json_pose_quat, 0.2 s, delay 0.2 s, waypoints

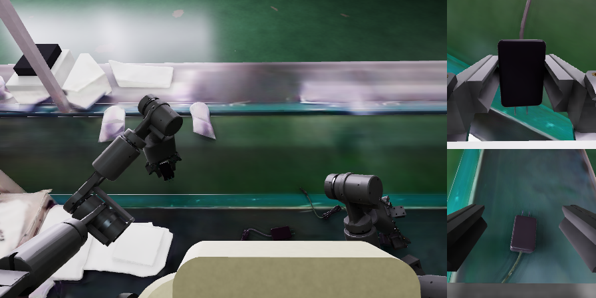R 327 -449 104, 0 -74 -67, -100 1 -1, 70. L 548 261 73, 11 7 -99, 52 -85 -1, 39. Camera -7 43 895, 62 2 -79, 1 -100 -2
{"right": {"position": [0.327, -0.449, 0.104], "rotation": [0.285, 0.643, -0.650, 0.289], "gripper": 0.070}, "left": {"position": [0.548, 0.261, 0.073], "rotation": [0.020, -0.961, -0.270, -0.060], "gripper": 0.039}}

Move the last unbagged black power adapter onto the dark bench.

{"right": {"position": [0.328, -0.448, 0.104], "rotation": [0.284, 0.645, -0.648, 0.288], "gripper": 0.072}, "left": {"position": [0.541, 0.257, 0.077], "rotation": [0.018, -0.961, -0.269, -0.061], "gripper": 0.000}}
